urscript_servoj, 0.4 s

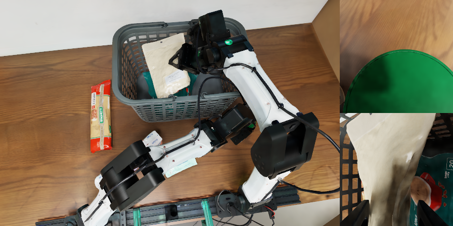R joints 11 106 97 -46 -27 30, 446 -79 237, 43 54 -73, -1 -80 -59, 46. L joints -65 126 92 -6 0 -1, 257 -290 109, 33 -69 -64, -90 -43 0, 67. Camera 21 -1 830, 39 -5 -92, -13 -99 0
servoj([0.1986, 1.8418, 1.6966, -0.7994, -0.4665, 0.5286]) # right
rq_move(149) # right
servoj([-1.1371, 2.2074, 1.6084, -0.1102, 0.0086, -0.0259]) # left
rq_move(100) # left

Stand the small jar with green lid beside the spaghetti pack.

servoj([0.1990, 1.8900, 1.5717, -0.6784, -0.4353, 0.5522]) # right
rq_move(247) # right
servoj([-1.1391, 2.2145, 1.6040, -0.1144, 0.0042, -0.0281]) # left
rq_move(192) # left
